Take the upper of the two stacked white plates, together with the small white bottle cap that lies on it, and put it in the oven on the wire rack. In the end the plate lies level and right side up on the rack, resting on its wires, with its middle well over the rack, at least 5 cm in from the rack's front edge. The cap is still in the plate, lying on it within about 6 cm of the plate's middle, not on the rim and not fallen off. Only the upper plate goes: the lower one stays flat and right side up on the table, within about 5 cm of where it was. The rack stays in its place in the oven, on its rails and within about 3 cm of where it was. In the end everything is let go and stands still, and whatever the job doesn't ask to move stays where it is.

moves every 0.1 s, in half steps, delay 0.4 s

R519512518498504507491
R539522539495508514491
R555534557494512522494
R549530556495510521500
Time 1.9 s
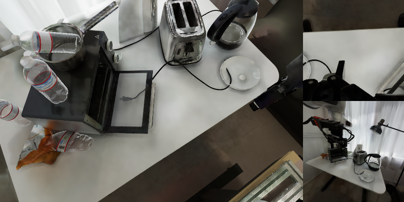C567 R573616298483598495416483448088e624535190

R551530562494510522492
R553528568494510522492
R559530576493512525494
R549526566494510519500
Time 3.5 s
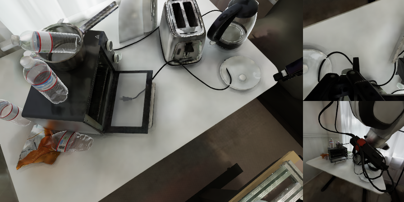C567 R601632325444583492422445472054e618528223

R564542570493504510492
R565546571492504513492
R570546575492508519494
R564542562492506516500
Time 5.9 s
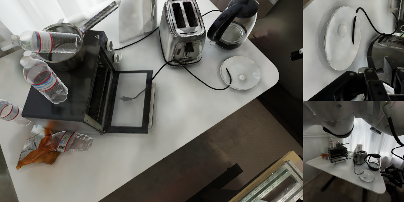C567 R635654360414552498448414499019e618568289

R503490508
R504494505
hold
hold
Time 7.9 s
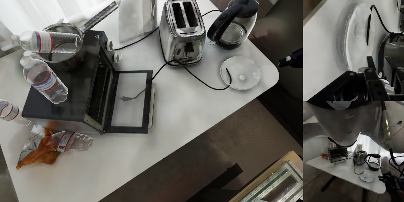C567 R633673362412548498452412503019e621579293

R492542506506500495500
R492534506506500495500
R491526504506500495500
R490522503506500495500
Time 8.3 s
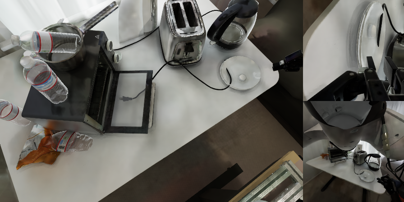C567 R632678363412548497452412502019e621583294

R488520501506500495500
R486522501506500495500
R486522498506500495500
R488520497506500495500
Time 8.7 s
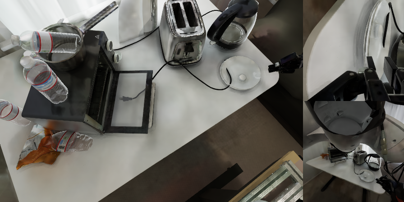C567 R630682364412548498452412502019e621585295

R492516496504500495500
R496514495504500495500
R498512497505500494500
R499512496505500494500
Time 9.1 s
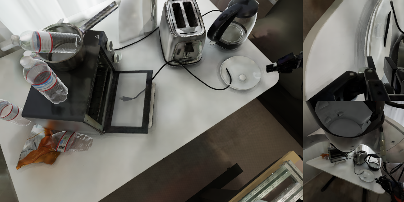C567 R628684364412548498452412501019e621585295

R499512496505500494500
R496508495
R496502495
R499496496
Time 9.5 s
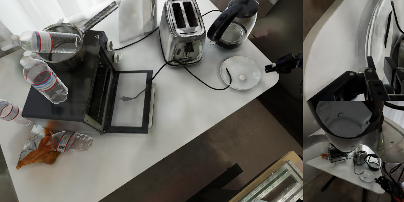C567 R628684364412548498452412501019e620585295

R500490497
R503488498
R502492499
R502496499
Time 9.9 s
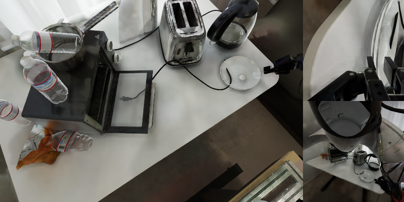C567 R627687364413550498450413500019e619585295

hold
R499504498
R499504498
hold
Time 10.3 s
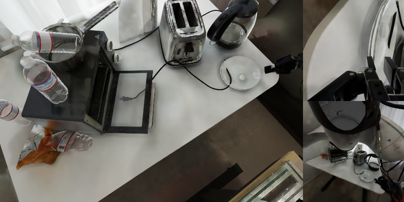C567 R628685364413550499450413499019e619583295

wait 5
R496508501
R488514501
R488516501
R483518500
R483518500
R486516501
R484516502
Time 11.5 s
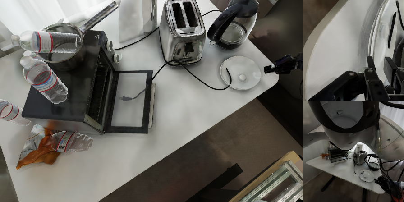C567 R627686364414550499450414499019e618583295

R484516502
R487512502
R491510502
R495506504
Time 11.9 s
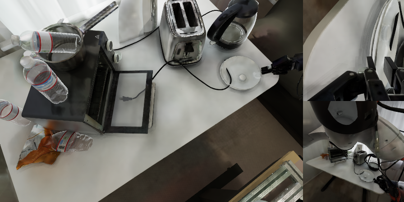C567 R624687364414551498449414499019e617583295

R497506502
R498504504
R498504504
R498504504
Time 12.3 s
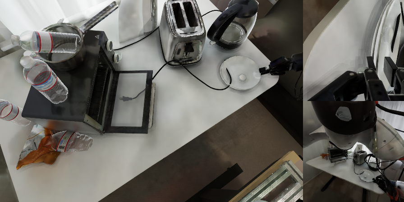C567 R623688364414551498449414499019e616583296

R500504503
R500502503
hold
R501500504
R501498504
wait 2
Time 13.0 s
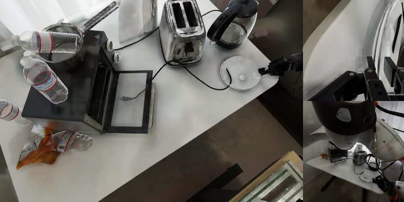C567 R623689364414551498449414499019e616583296

hold
hold
hold
hold
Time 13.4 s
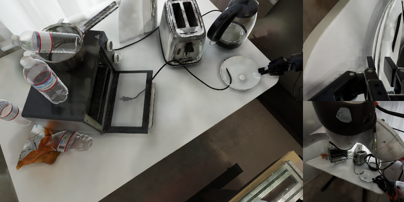C567 R623689364414550499450414499019e616584296

hold
hold
R501498502498500501481
R501498502500500500481
R501498502500500500484
R501498502500500500493
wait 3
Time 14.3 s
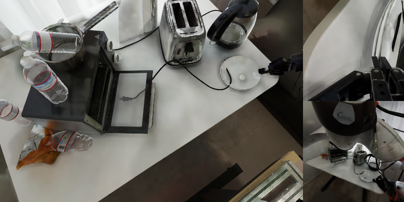C567 R623689364413550499450413499004e617584296

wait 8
R499490498498500504496
R499478498498500507496
R492458493499500508496
R483440488498500511496
R470418480498500511496
R457400472498500511496
R461414471496500508497
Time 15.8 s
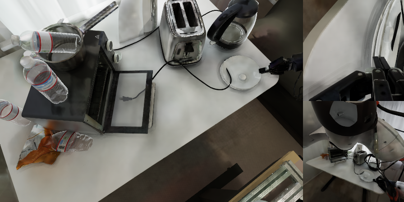C567 R623688364413549499451413499004e617583295

R467438469496500505497
R473462470
R479480471
R481488472
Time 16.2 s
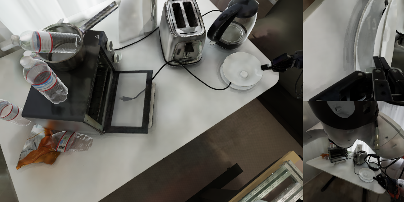C567 R621679364411546500454411498003e617580294

R482488476
R485486479
R490486487
R495490494
